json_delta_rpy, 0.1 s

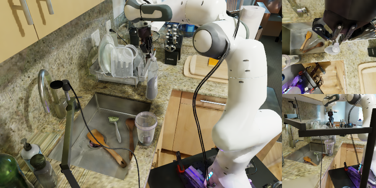R 623 119 433, -15 -17 -97, 76 -65 0, 19. Camera -304 493 961, 73 -26 -63, -33 -94 0

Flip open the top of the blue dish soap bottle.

{"arm": {"position": {"x": 0.0, "y": -1.1, "z": 7.9}, "rotation": {"roll": 0.7, "pitch": -0.6, "yaw": 0.0}, "grip": 0.59}}
